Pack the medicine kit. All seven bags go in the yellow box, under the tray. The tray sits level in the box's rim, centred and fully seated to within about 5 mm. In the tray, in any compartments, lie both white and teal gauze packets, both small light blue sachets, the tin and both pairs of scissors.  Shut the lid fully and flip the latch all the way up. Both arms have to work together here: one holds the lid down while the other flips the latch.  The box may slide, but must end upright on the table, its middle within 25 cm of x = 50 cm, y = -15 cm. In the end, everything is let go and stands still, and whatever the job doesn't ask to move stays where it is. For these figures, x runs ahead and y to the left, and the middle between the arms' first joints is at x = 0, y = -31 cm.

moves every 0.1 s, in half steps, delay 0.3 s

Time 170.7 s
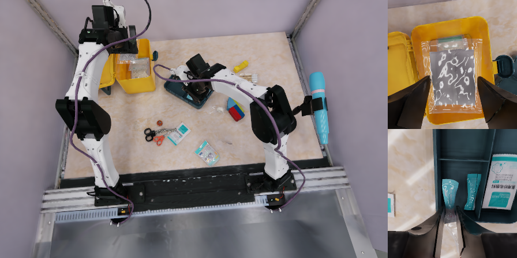C571 R493698356461589523553502585021 L423665399502572570600498499075

R497484512506502502490 L505474540520488498490
R495484508 L505470542522490498490
R496484506 L507466545522490498490
R496486506 L506466547524492498490
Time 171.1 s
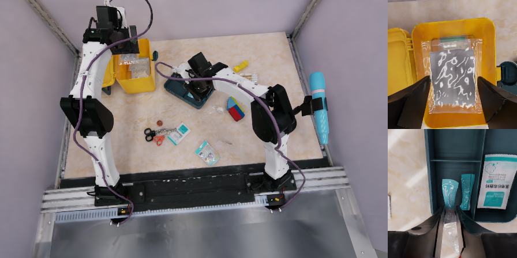C571 R494697358460588525555501584021 L422668400497573568600499506075

R496486504 L506464547524492498490
R496488502 L507454545526494496490
R498490500 L509444543528496496490
R498492498 L509442543528498496490
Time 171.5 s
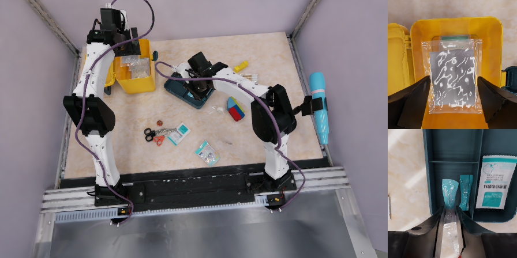C571 R494697359460588526555500583021 L422672401493575566599500510075

R498494498 L509442541526500498490
R498492500 L509444539526500498490
R500494500 L509446537524500498490
R500494500 L506456531520500498490
